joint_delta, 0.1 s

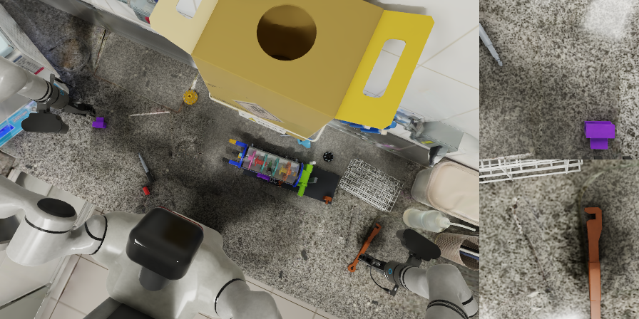R joints -125 -26 -24 -74 -24 -52 -212, 170 -538 62, -9 2 -100, -18 -98 0, 28. L joints -8 -45 94 90 90 92 -27, 237 462 88, 0 0 -100, -37 93 0, 22. Camera 216 -84 933, 10 4 -99, 41 -91 0

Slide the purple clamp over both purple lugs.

R500500500500500500500501 L501485512501515486498518
